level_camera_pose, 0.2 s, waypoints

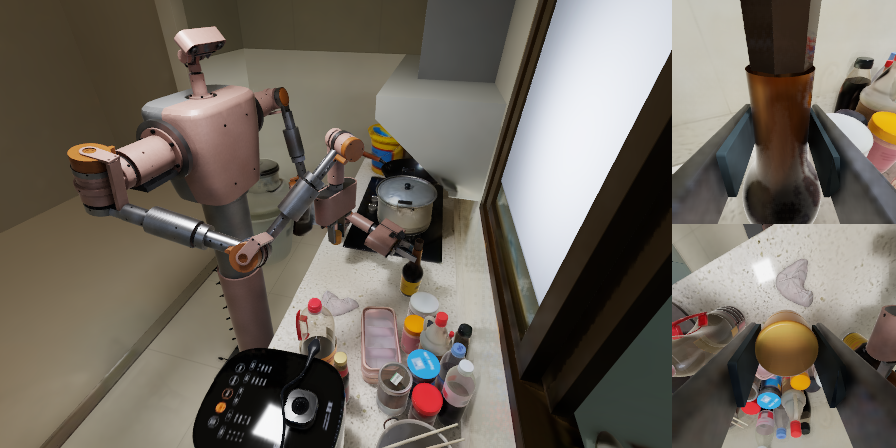R 1 567 767, 1 100 0, 64 -1 77, 33. L 266 707 849, 80 22 -56, -58 4 -81, 32. Camera 907, 0 56 83, 100 0 0
R500642442501600500564499577033 L567677462580522444442504419032

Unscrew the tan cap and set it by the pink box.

R500642442501600501564499577000 L587678475591520465463504407000
